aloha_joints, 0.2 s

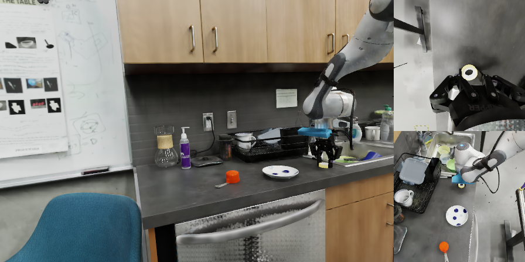R joints -26 20 3 -122 -2 144 66, 534 -225 11, 0 0 -100, 100 4 0, 45. Camera -111 626 305, 93 -35 -11, -36 -93 -7
[-0.456, 0.356, 0.056, -2.121, -0.033, 2.505, 1.146, 0.53]

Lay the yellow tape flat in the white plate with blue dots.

[-0.453, 0.352, 0.054, -2.116, -0.038, 2.488, 1.150, 0.06]
